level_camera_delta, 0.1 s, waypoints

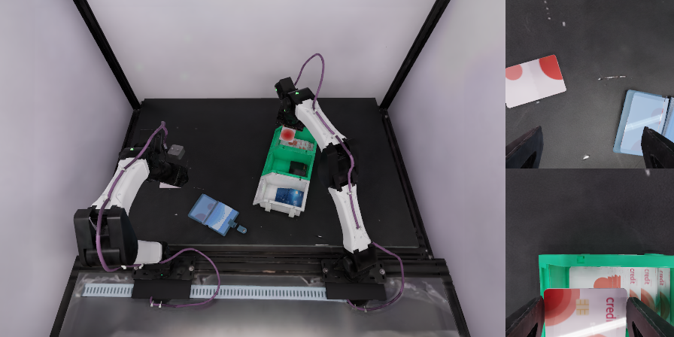R 133 847 707, 7 92 39, 95 6 -29, 53. L -278 839 469, 19 94 29, 95 -10 -30, 66. Camera 965, -1 86 51, 100 2 0

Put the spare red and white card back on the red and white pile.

R499494500501499501496 L500500500500501500499
